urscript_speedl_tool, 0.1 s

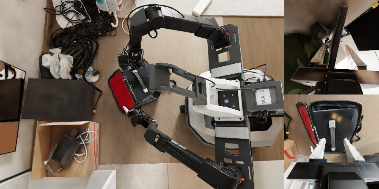R -37 956 347, -2 100 0, 91 2 42, 54. L -100 1112 124, -64 48 61, -76 -52 -39, 59. Camera 1193, 0 98 18, 100 0 0

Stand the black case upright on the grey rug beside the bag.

speedl(in_tool([-0.056, -0.007, -0.002, 0.00, 0.00, 0.00]), a=5) # right
rq_move(115) # right
speedl(in_tool([0.000, -0.022, 0.001, 0.06, 0.04, -0.16]), a=5) # left
rq_move(104) # left
